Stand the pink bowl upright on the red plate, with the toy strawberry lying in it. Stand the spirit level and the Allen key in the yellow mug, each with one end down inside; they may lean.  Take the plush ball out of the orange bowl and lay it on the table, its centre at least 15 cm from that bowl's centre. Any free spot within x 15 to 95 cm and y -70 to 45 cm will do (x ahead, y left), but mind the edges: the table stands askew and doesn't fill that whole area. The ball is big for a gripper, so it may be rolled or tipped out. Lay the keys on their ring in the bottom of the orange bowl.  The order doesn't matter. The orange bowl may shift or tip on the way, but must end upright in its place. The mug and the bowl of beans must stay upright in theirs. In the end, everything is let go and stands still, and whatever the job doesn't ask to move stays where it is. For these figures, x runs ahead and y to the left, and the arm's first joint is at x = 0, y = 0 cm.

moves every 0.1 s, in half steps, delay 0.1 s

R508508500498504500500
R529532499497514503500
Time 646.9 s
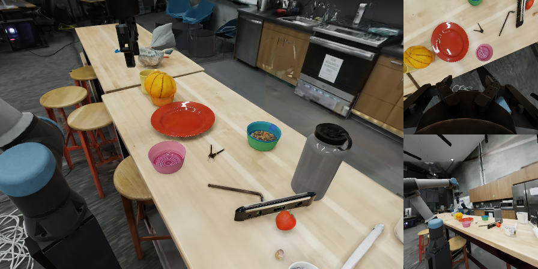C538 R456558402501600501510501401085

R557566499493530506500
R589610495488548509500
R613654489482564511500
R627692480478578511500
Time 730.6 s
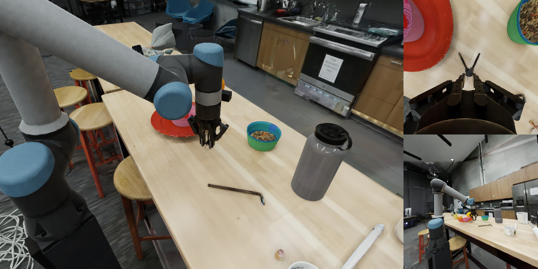C538 R506619394500600499591500458020

R444402592500492500490
R458430566
R473454542
R485474522
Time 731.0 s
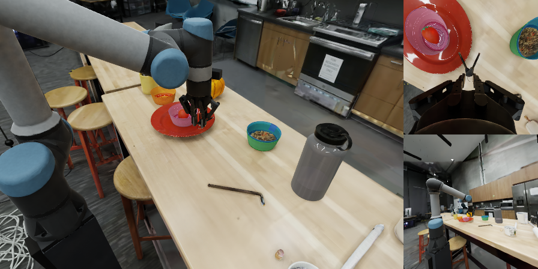C538 R500609403500600499592500461020

R492486510
R497492505
R499496502
hold
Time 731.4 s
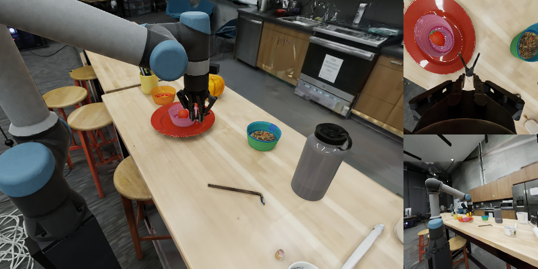C538 R499606405500600499592500461020

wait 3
R499502515
R488506561
R469512629500498500490
R439522706
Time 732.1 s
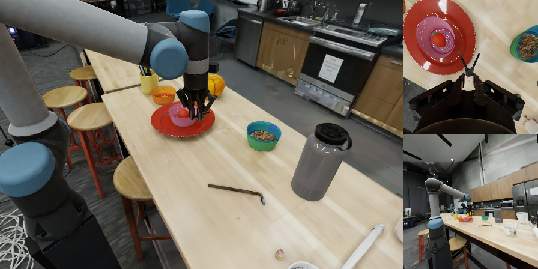C538 R498606408500600499592500461020

R400532775500494500490
R408528732
R369536760
R395530688
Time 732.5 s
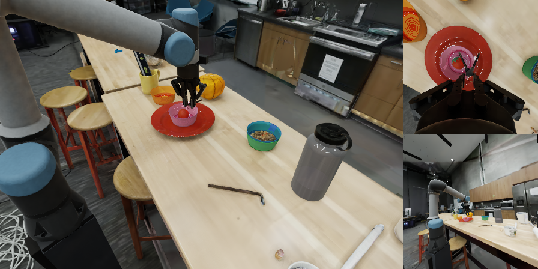C538 R490609434500600499593500463020

R360538711500496502490
R330544718
R357536674
R348538664
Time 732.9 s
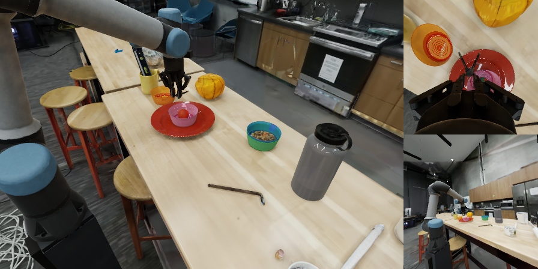C538 R472613463500600500593500464020

R374532625
R408524586
R439518554
R466512529
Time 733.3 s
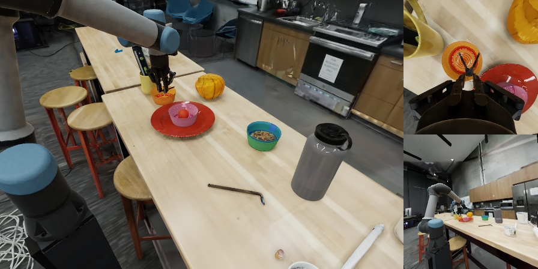C538 R458616477500600500594500465020

R483508514
R492506508
R495504505
R497504503
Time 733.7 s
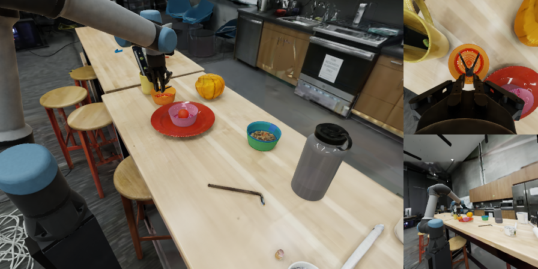C538 R456617478500600500594500465020

hold
hold
hold
hold
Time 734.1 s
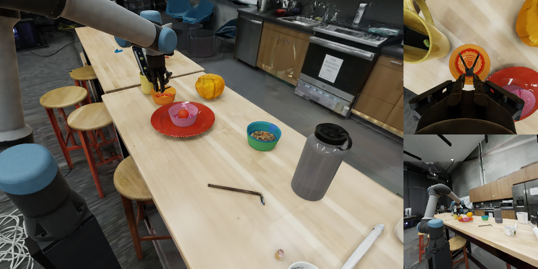C538 R456617479499600500594500465020

hold
R502512500
R502524500
R502528500
R501538498
R500542498500502500490
R500542498
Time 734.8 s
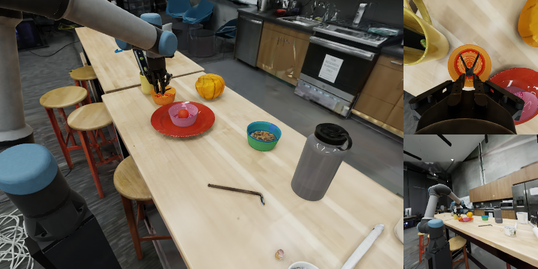C538 R456620479500600500594500465020

R499544496500504500490
R499546496
R499542496
R499538496
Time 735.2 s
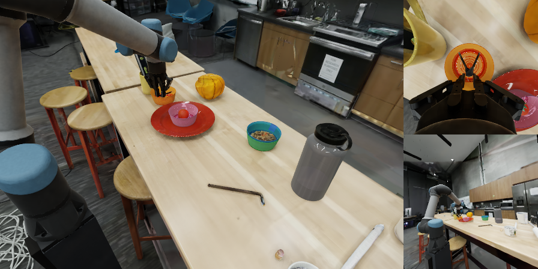C538 R456625479500600500593500464020

R499534496
R499526496
R499522496
R499516496
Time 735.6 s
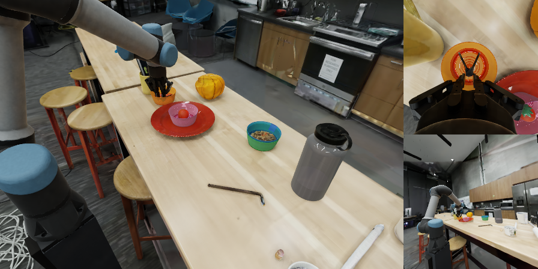C538 R456628479500600500593500463020

R499512496
R499508496498502500514
R499506496498502500513
R499504496498502500513
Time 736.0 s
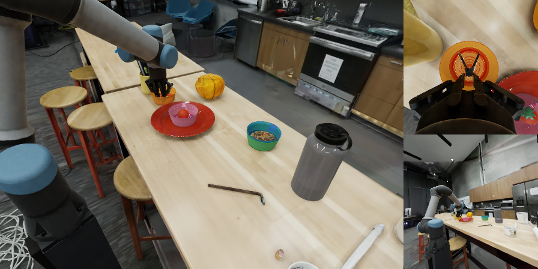C538 R456630479500600500593500463020

R499502496498502500513
R500502498498500500511
hold
hold
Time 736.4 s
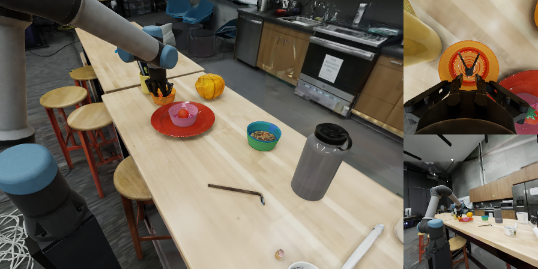C538 R456630479500600500593500462033

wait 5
R499486494
R495472489
R490470478
R489472470
R489478470
R492462475
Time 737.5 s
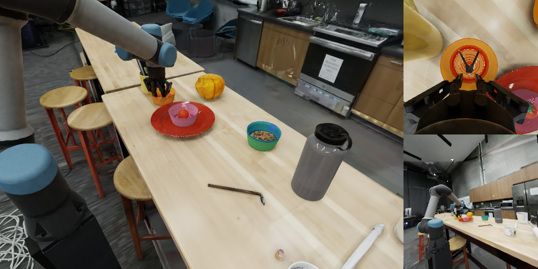C538 R455628476499600499593500462033

R496446483
R506414476503508497500
R519390467505514495500
R533376443508528492500
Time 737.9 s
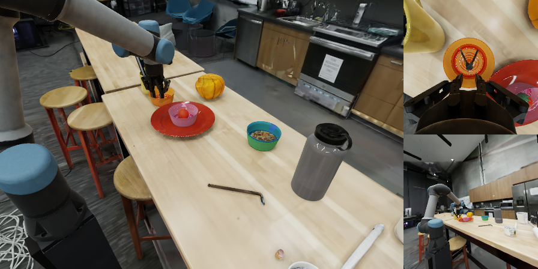C538 R454622473499600499592500461033

R545370423510538489500
R548382416510540489500
R545396415510540491500
R534424436508530492500
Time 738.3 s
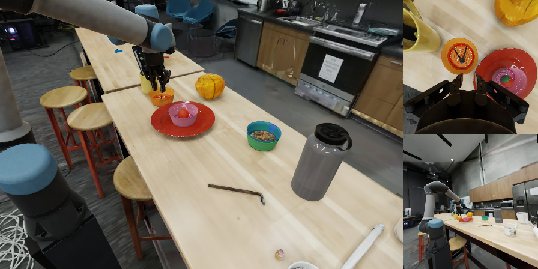C538 R458609465502600502586499450033

R523450457505520495500
R513470476503512497500
R507482488501506498500
R505488495
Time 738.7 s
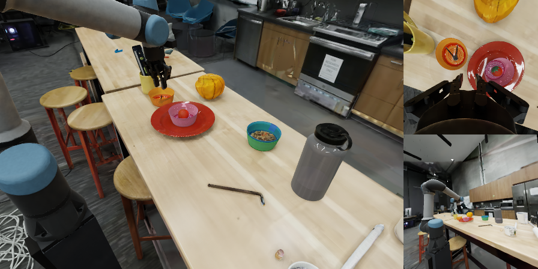C538 R461602459505600503581498441033

R503490497
R501492498
R502494500
hold
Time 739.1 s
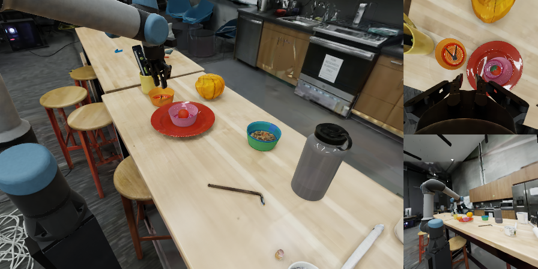C538 R462601459505600504580498440033

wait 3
R511504495502502500500
R543512473503512497500
R590526439507528494500
R639542394510546489500
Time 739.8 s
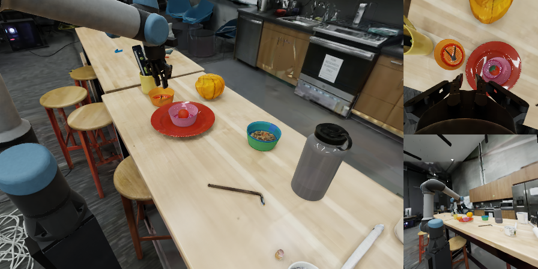C538 R465602457506600504579498438033

R684556340511564487500
R652548362509554487500
R668556319511566485500
R672562277512576481500
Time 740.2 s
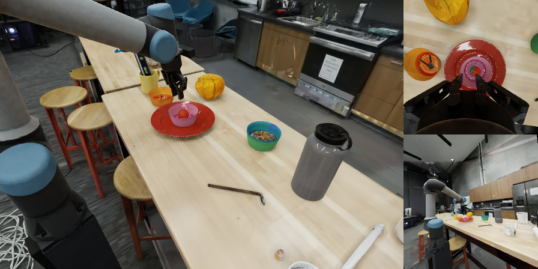C538 R482607443512599506564497424033

R636550313508564484500
R637556267510574481500
R595540325507556486500
R593546282508566482500
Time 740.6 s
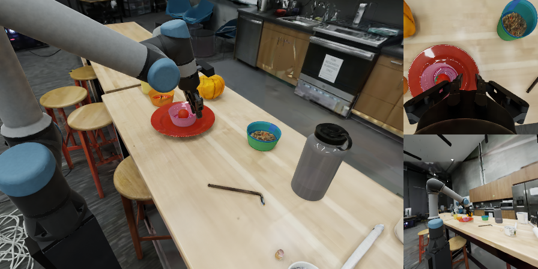C538 R501613419521598506540497408033

R583548245507576480500
R562540289506562482500
R548542266505570480500
R528540265504570481500
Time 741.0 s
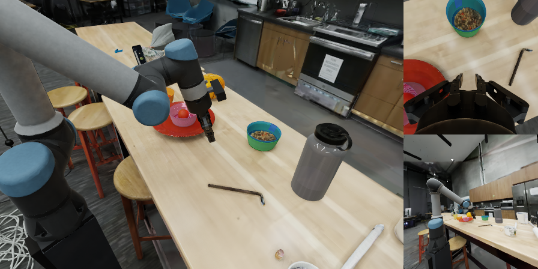C538 R511618392529596502513498401033

R511538265503570479500
R498532287502564481500
R491524335501550485500
R490516391500534490500
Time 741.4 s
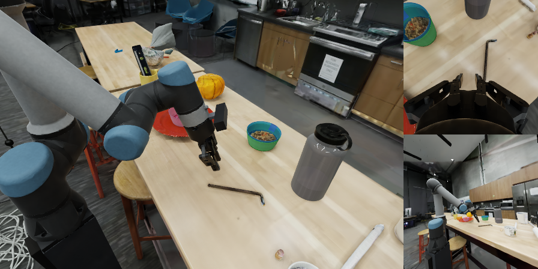C538 R514622365537593494485499401033

R491510438501520494500
R494506468500510498500
R496504484
R496502493
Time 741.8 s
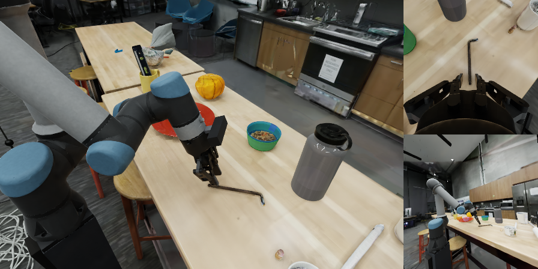C538 R513624355539592490474500403033

R497502497
hold
hold
hold
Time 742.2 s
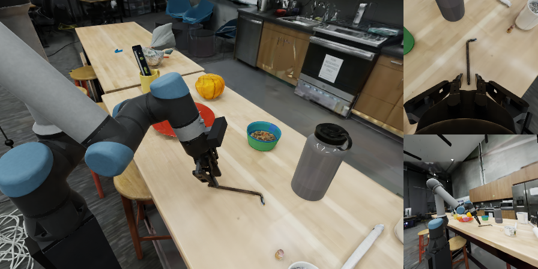C538 R513624354539592489474500404033

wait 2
R500502502
R500504502
R500506502
R500508502
R500510502
R500510502
R500510502
R500510502
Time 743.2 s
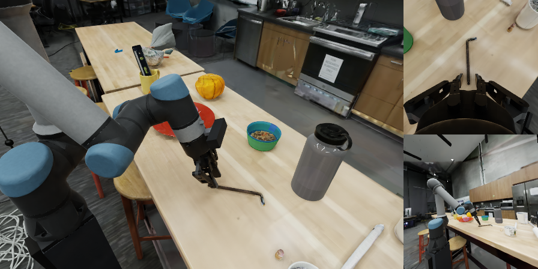C538 R513625354539592489474500404033

R500510502
R500510502
R500510502
R500510502
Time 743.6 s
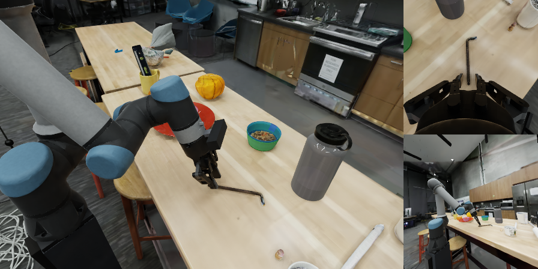C538 R513626354539592489474500404033

R500510502
R500508502
R500508502
R500508502
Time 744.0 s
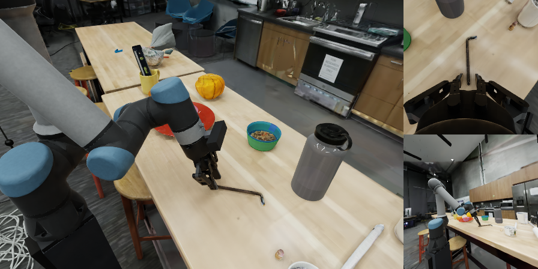C538 R513627354539592489474500404033

R500510502
R500510502
R499510502
R499510502
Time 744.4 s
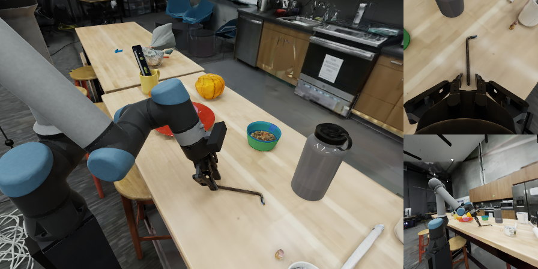C538 R513627354539592489474500404033

R499510502
R500510502
R500510502
R500510502
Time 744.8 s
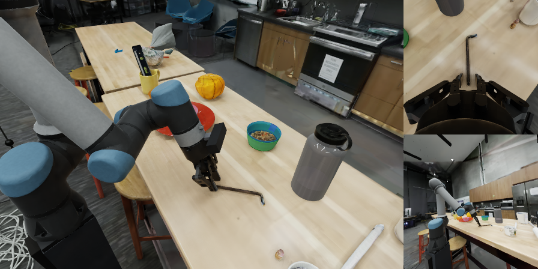C538 R513628354539592489474500404033

R500512502
R500512502
R500510502
R500508502
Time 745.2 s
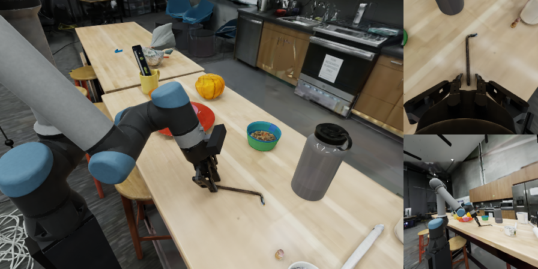C538 R513629354539592489474500404033

R500506502
R500506502
R500506502
R500506502
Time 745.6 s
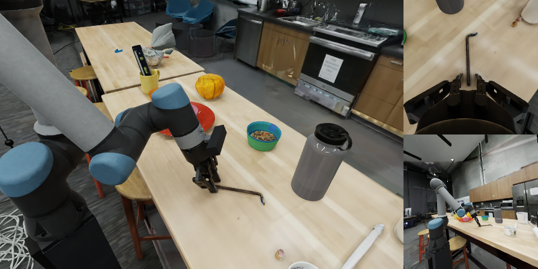C538 R513630354539592489474500404033

R500504500
R500500500
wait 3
R500498500
R500494500
R500496500
hold
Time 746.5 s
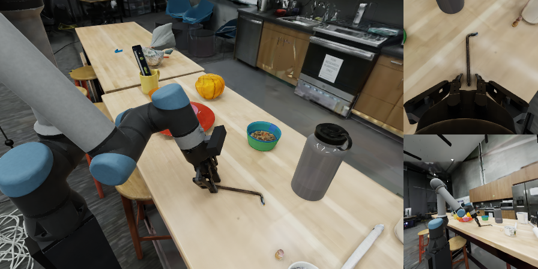C538 R513630354539592489474500404033

R500496500500500500467
R500496500500500500467
R500496500500500500467
hold
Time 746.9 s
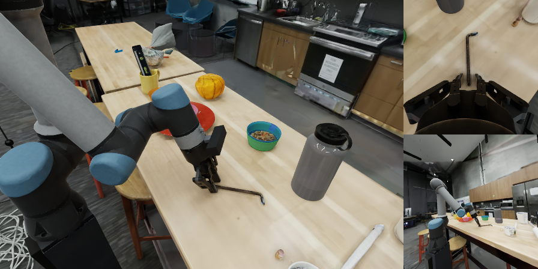C538 R513630354539592489474500403027

R500500500
R500500500500500500509
R502500500500500500509
R502500500500500500509
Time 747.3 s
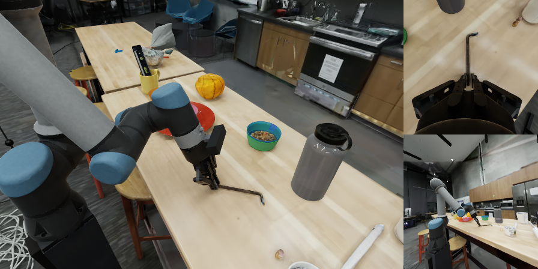C538 R513630355538592489474500403012

R500500500500500500488
R500500500500500500486
R500500500500500500479
R500500500500500500479
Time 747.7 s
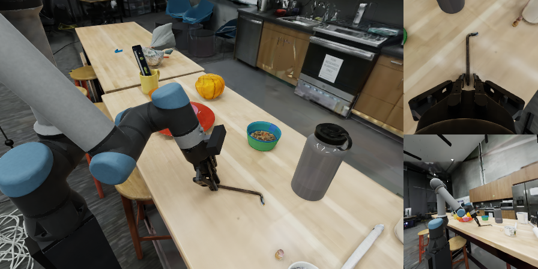C538 R513630355538592489474500403012

R500498500500500500488
R500498500500500500488
R500498500500500500488
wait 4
R497474503504502499490
R491452506506502501490
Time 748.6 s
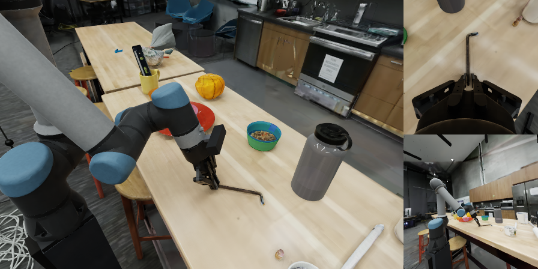C538 R513630355538592489474500403012

R468426522519504504490
R445408538531506507490
R425396555542508511490
R411390565550510513490
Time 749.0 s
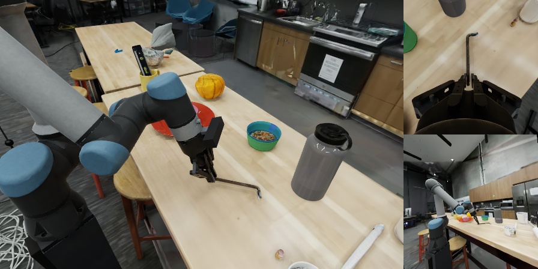C538 R509623357537593495473505404012

R402388573553510514490
R399388574555512514490
R408398570550510513490
R416410561546510510490
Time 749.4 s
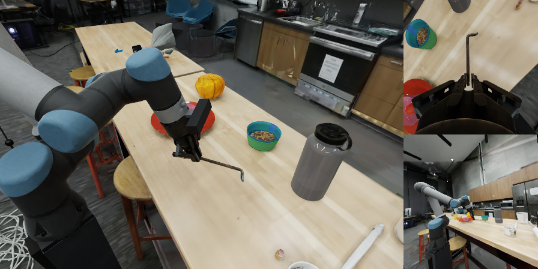C538 R497608366531594516467526409012

R443434545532506507490
R464458529522504505490
R481476515513502501490
R491486506506502501490
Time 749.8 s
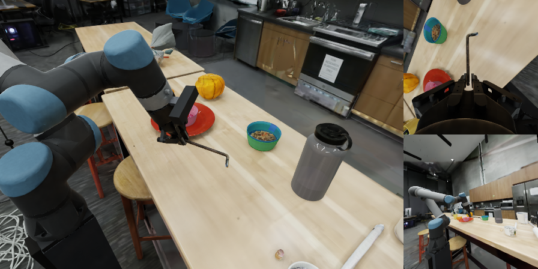C538 R490601372528592527464536414012

R499492502
R500496500
hold
hold
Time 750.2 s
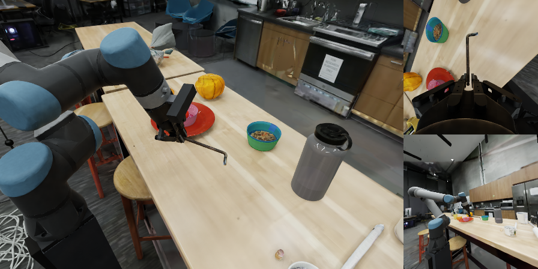C538 R489600372528592528464537415012

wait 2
R503498503
R506492517504500501490
R513484536509502504490
R519472563516504506490
R525462593521504511490
